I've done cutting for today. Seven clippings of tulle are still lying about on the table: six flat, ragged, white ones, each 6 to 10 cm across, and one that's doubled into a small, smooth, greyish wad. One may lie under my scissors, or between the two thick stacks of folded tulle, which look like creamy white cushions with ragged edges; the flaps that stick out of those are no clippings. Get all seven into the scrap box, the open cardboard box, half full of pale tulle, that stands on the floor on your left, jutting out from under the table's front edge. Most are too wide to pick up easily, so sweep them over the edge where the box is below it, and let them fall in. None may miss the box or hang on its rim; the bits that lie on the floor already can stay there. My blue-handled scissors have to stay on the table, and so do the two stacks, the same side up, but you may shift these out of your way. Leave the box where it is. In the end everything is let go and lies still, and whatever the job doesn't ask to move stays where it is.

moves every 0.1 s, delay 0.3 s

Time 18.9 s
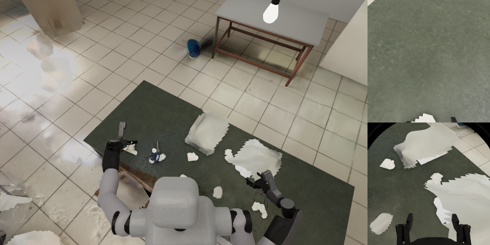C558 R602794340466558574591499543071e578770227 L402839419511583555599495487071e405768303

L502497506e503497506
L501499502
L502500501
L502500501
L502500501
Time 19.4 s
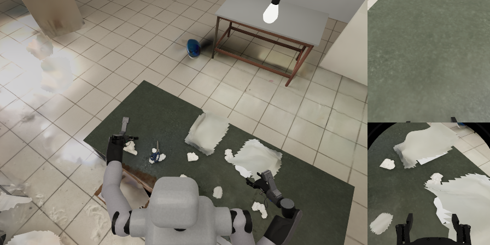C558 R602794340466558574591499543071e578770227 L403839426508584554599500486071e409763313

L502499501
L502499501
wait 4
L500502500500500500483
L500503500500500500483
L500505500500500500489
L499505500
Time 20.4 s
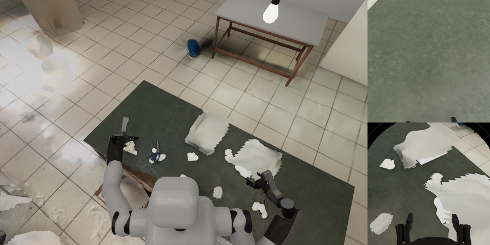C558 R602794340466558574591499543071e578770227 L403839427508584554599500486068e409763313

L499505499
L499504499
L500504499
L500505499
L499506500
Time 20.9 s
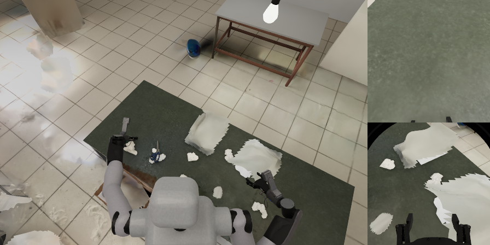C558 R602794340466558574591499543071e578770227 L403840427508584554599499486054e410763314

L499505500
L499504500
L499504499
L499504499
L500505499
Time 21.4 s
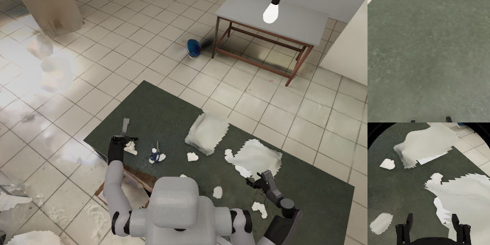C558 R602794340466558574591499543071e578770227 L403843427508584554599499485054e411763314

L500505499
L500504500
L499504500
L499504500
L499505499
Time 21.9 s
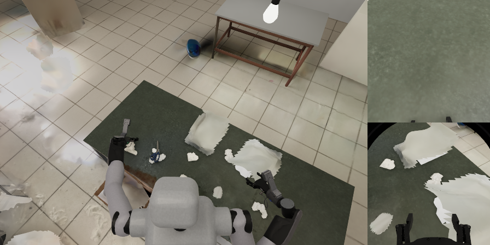C558 R602794340466558574591499543071e578770227 L403844427508584554599499486054e412763315

L499504499
L500504499
L499504500
L499505500
L499505500
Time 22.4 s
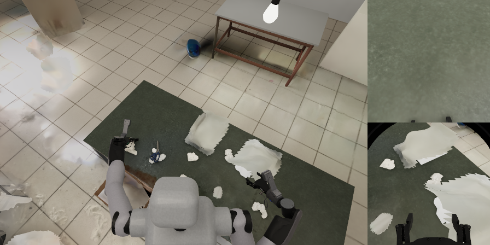C558 R602794340466558574591499543071e578770227 L403846427508584554599499486054e413763316

L500504499
L500504499
L500500500
L500500500
hold
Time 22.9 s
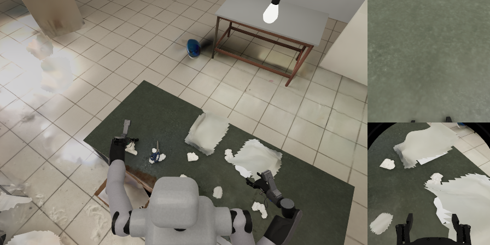C558 R602794340466558574591499543071e578770227 L403847427508584554599500485054e414763317

hold
L498500496e495502494
L496499490e487504487
L495501486e484504485
L496503489e491502491
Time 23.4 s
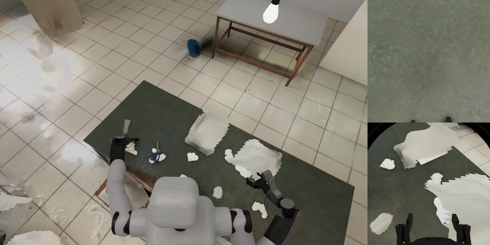C558 R602794340466558574591499543071e578770227 L404847427509584554599499485054e414763317

L498503495
L498502498
L498502499
L498501499
L498501499
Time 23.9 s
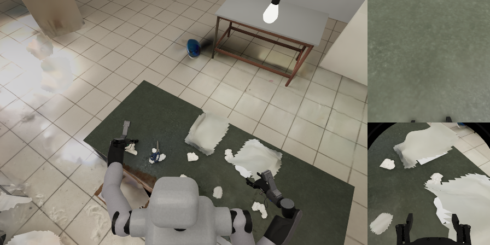C558 R602794340466558574591499543071e578770227 L403847424509584554599499485054e409764312

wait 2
L498500494499500501500
L497500488
L498501485499500500500
L497501484
L497501484498500500500
L497501484
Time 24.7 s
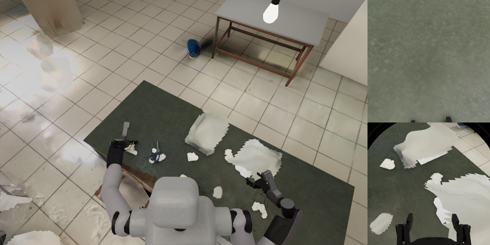C558 R602794340466558574591499543071e578770227 L402847420508584553599500485054e407765309

L498500485
L498500485
L498501484499499500500
L498501484
L498501484498500500500
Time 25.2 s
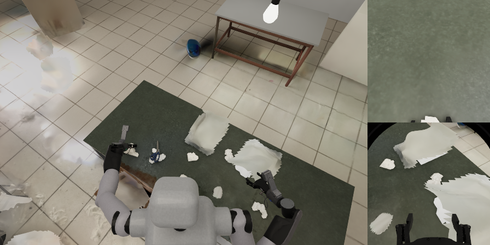C558 R602794340466558574591499543071e578770227 L401847413507585552599500485054e403767301

L497500484
L497499485
L497501485
L497501484498500500500
L498501484
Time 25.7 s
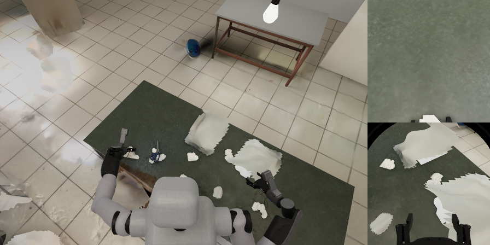C558 R602794340466558574591499543071e578770227 L400847405507586550599500486054e399768294

L497500486
L497501484
L497500484498500500500
L498500484
L498499486
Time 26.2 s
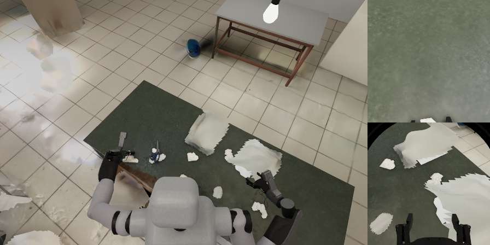C558 R602794340466558574591499543071e578770227 L399847399507587549599500486054e396768288

L497501484
L497501484499500500500
L497500485
L498500485498500500500
L497500484
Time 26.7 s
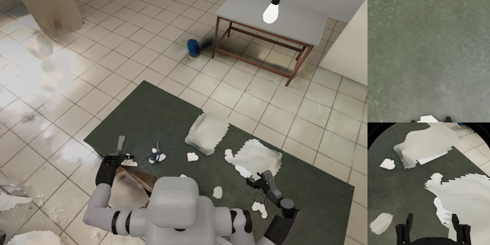C558 R602794340466558574591499543071e578770227 L398847391507588547599500485054e393767282

L497500485
L497500485
L498500485499500500500
L498500485
L497500484499499500500
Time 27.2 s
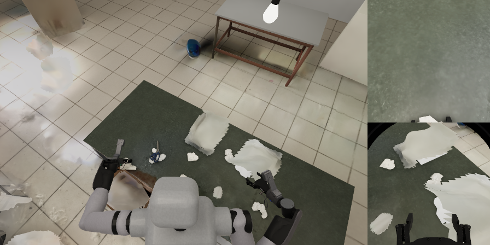C558 R602794340466558574591499543071e578770227 L397847383507589545599500485054e391766275

L497500485
L498500485498500500500e492491491
L498500485e492490492
L497500485
L498500484
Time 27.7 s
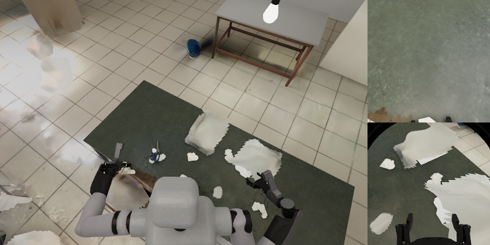C558 R602794340466558574591499543071e578770227 L396847376506590544599500486054e389764270

L497500485499500500500
L497500485
L498500491
L499489493
L499477494
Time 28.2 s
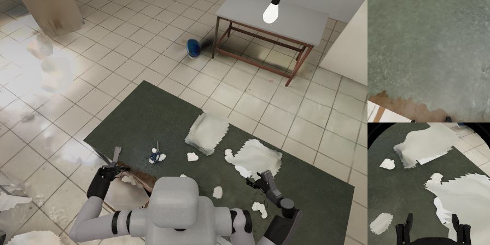C558 R602794340466558574591499543071e578770227 L395847369506590542599500486054e386760265

L498463496
L499455498
L500470501
L500490501e496492501
Le497495502
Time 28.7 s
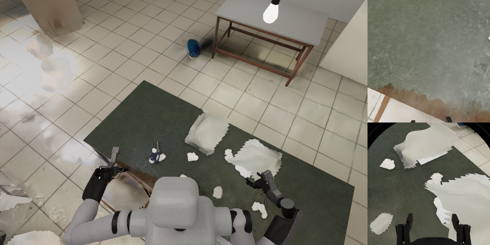C558 R602794340466558574591499543071e578770227 L394837365507591542599499486054e383755261

hold
hold
hold
L503500502e500501503
L510501508500498499500e502505508
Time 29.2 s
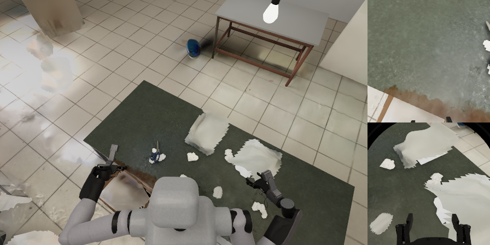C558 R602794340466558574591499543071e578770227 L394832366506590542599500486054e381752261

L519500517501496497500e504509515
L528500524502496496500e506512521
L535499528502495496500e507513527
L541497530501495497500e508512533
L544493531500497498500e509509538
L543490530499498500500e509506540
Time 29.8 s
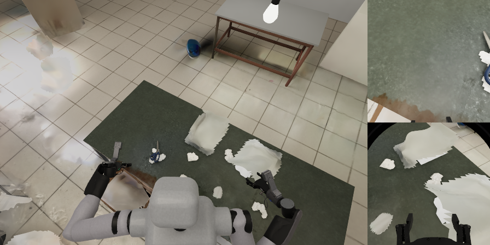C558 R602794340466558574591499543071e578770227 L403833372507590543600496492054e383755267

L538488526499499502500e509502540
L533487521499500503500e508497537
L525488516498501504500e507495532
L518489512499501504500e506495525
L510492508e504496516
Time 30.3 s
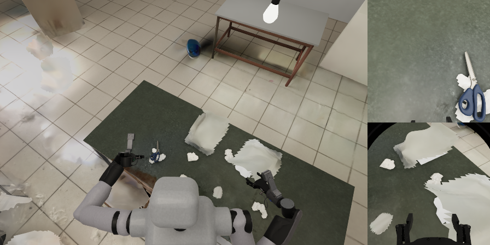C558 R602794340466558574591499543071e578770227 L422830384505591541600496498054e387758284

L504496504e502498507
L501499502
hold
hold
hold
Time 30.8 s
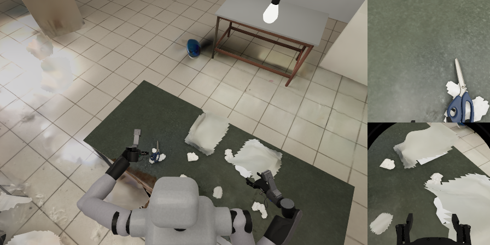C558 R602794340466558574591499543071e578770227 L429827388501592540600500497054e389757294

L505504503499499499500e504502506
L520516511498497498500e514506519
L538527520497496497500e526508535
L550530526497497498500e536506545
L547523531499497501500e540500547
L537513530501498504500e536495541
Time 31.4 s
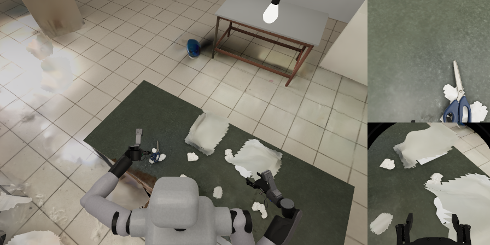C558 R602794340466558574591499543071e578770227 L436833392503593537600497501054e394758300

L522505522501499504500e525494527
L509501510e511496512
L501500503
hold
hold
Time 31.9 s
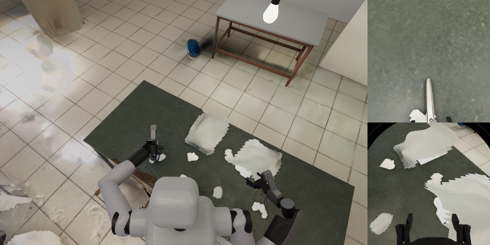C558 R602794340466558574591499543071e578770227 L452840404498593537600500505054e407758317

hold
L500501500500500500490
L500503500500500500490
L500504501500500500493
L500505501
L500504500
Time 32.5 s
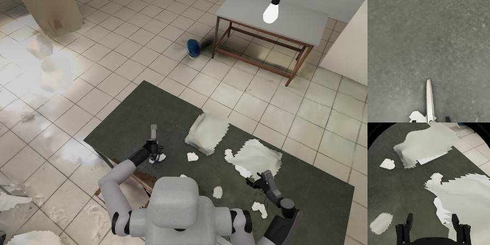C558 R602794340466558574591499543071e578770227 L451840404498593537600500505048e408758317

L500504500
L500505500
L500506499500499500500
L500506499
L500506499
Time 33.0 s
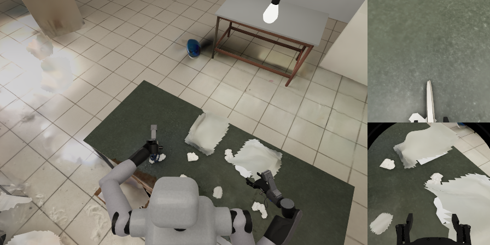C558 R602794340466558574591499543071e578770227 L451842404498593537600500505044e409758318

L500505500
L500505499
L500505499
L500505499
L501505499
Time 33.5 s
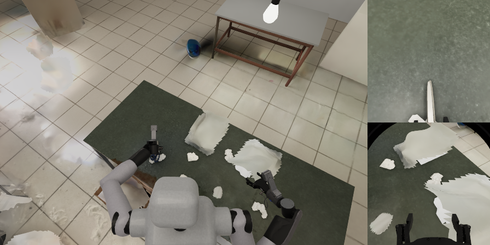C558 R602794340466558574591499543071e578770227 L451844405498593537600500506044e410759318

L501505499
L500506499
L500506499
L500505499
L501505498
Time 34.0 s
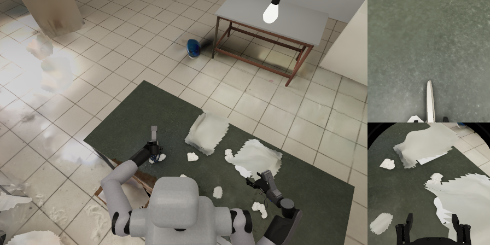C558 R602794340466558574591499543071e578770227 L451846405498593537600500506044e410759318

L500500500
L500500500
hold
hold
hold
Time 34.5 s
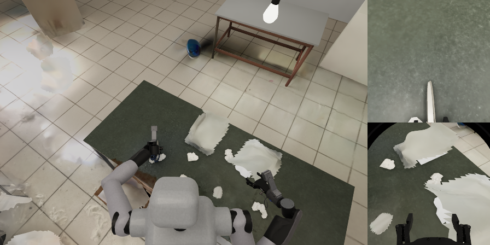C558 R602794340466558574591499543071e578770227 L451846405497593538600500506044e411759318

hold
L500500498500500500460
L500500497500500500460
L500500497500500500469
L499500499500500500480
L499500500500500500480
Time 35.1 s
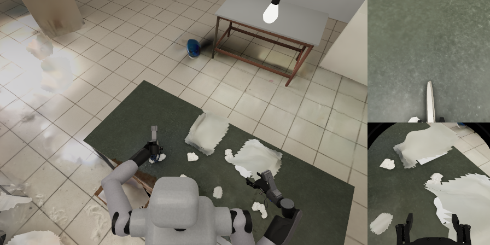C558 R602794340466558574591499543071e578770227 L452846405498593537600500506026e411759318

L499500500501500500480
hold
hold
hold
hold
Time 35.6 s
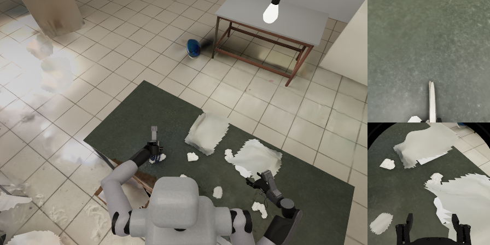C558 R602794340466558574591499543071e578770227 L451846404498593538600500506021e410759317

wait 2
L497488501
L493476502
L491468505
L491467506
L495479505
L499491504
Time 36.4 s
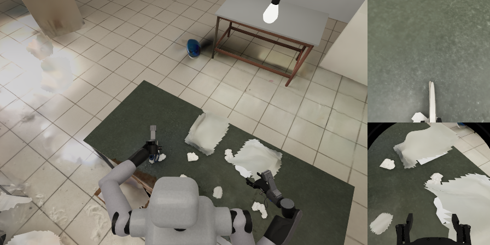C558 R602794340466558574591499543071e578770227 L450841404497593537600500506020e408758317

L501498501
L501498501
L501498501
L501498501
L501498501
L501498501
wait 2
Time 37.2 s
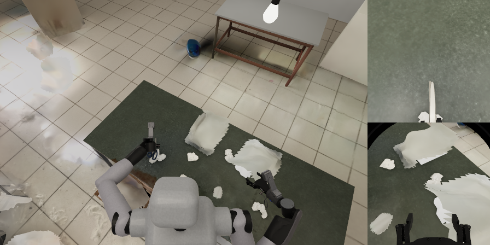C558 R602794340466558574591499543071e578770227 L448835405497593538600500506020e405755317

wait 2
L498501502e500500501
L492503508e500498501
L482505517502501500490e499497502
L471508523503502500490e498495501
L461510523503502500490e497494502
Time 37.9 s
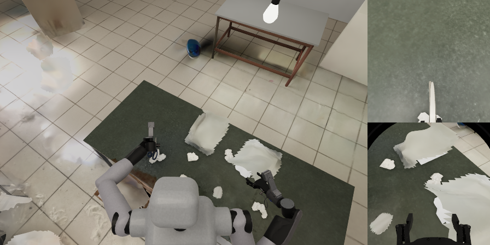C558 R602794340466558574591499543071e578770227 L448835406498593538600500505020e405755317

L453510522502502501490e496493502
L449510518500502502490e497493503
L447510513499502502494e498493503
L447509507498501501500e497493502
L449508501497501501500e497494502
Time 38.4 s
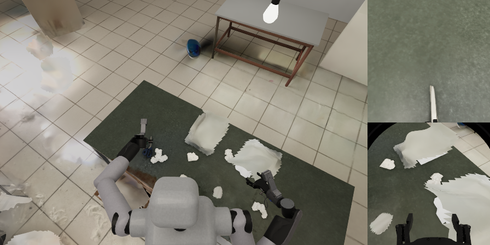C558 R602794340466558574591499543071e578770227 L432838417501591542600499500003e404753318

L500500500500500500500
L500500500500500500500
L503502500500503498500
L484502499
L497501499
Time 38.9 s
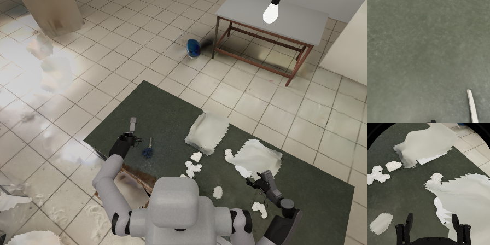C558 R602794340466558574591499543071e578770227 L417841420502591541600499497000e403751319

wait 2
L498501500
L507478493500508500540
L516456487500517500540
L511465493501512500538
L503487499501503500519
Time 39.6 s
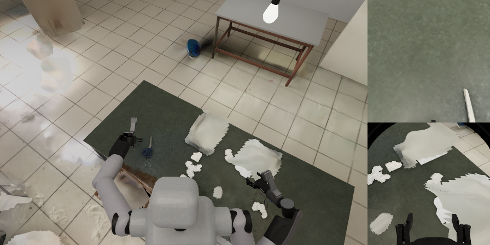C558 R602794340466558574591499543071e578770227 L417840419503592540600499494005e403750319

L500501498499500500507
hold
hold
hold
hold
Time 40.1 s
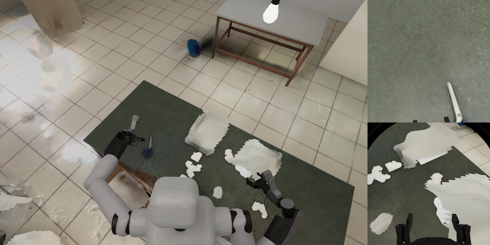C558 R602794340466558574591499543071e578770227 L420830417508591540598499482047e396745316

hold
L512500501501504500500e502500502
L543502501502513501500e508500507
L586503497505526501500e515500514
L626504483506539500500e522499519
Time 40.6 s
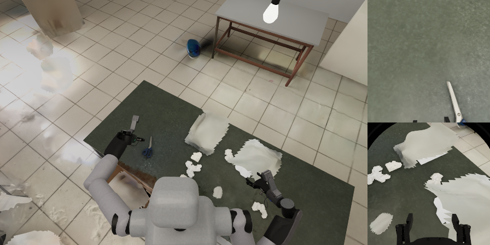C558 R602794340466558574591499543071e578770227 L421830416509591539598499480047e398745317

L647506458505549499500e527498523
L652508429504556499500e531496524
L589506449502535500500e520496515
L577508433501536501500e521495514
L582512402501549502500e527492517
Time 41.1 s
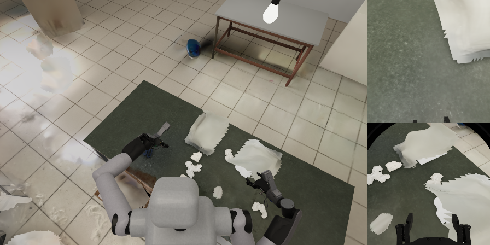C558 R602794340466558574591499543071e578770227 L474833406532588534568503427047e406745324

L563509419498535500500e521495512
L536510423498531502500e518494510
L526513410499539504500e521492511
L522512403497539504500e523493511
L505508443498523503500e514494507
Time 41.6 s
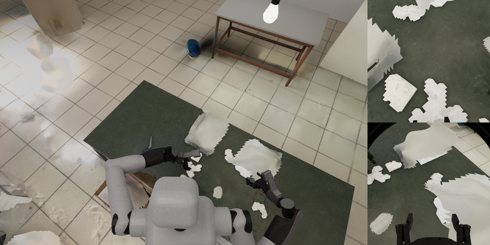C558 R602794340466558574591499543071e578770227 L512838368546589506507503400047e417742332

L501503479499509501500e506497503
L500500497
hold
hold
hold
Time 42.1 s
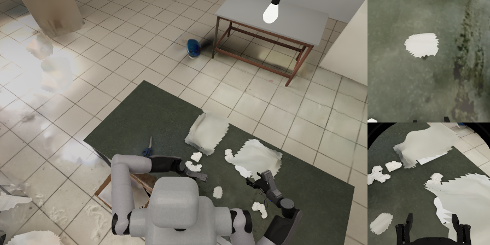C558 R602794340466558574591499543071e578770227 L519842339539591485465499406047e424740335

hold
L501505501
L501512500
L500516499
L494513500
L490509503
L491505503
L490503503
